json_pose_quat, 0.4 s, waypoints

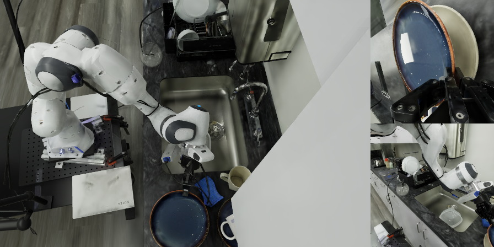R 449 -381 98, -28 -67 -69, 27 64 -72, 9. Camera 394 -605 1152, 10 44 -89, 98 -20 1
{"arm": {"position": [0.449, -0.381, 0.098], "rotation": [0.076, -0.181, -0.902, 0.384], "gripper": 0.009}}

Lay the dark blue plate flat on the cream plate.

{"arm": {"position": [0.451, -0.380, 0.096], "rotation": [0.077, -0.179, -0.902, 0.386], "gripper": 0.000}}
